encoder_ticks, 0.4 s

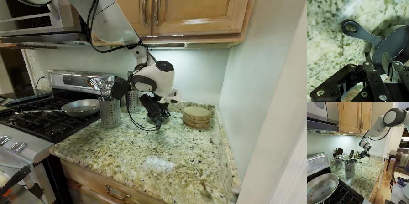R joints -3 32 -12 -113 71 155 -41, 663 -156 86, 47 20 -86, 45 78 43, 24. Camera 46 -390 404, 86 39 -33, 42 -91 2
2015,2409,1909,765,2857,3807,1580,24

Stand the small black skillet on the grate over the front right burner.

2007,2463,1924,832,2888,3824,1580,24
